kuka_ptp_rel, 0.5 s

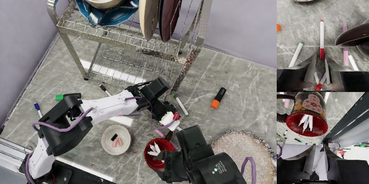R joints 36 83 70 -73 -15 110, 168 -81 157, -10 25 -96, -95 -32 2, 28. L joints -38 131 90 -16 52 63, 346 -93 23, -20 -84 -51, -92 34 -19, 27. Camera 169 -9 760, 32 11 -94, 33 -94 0

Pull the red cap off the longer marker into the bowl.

R: GRIP(27.9)
L: PTP_REL {A1 -0.07, A2 -0.13, A3 -0.15, A4 0.21, A5 -0.27, A6 -0.15}
L: GRIP(27.4)
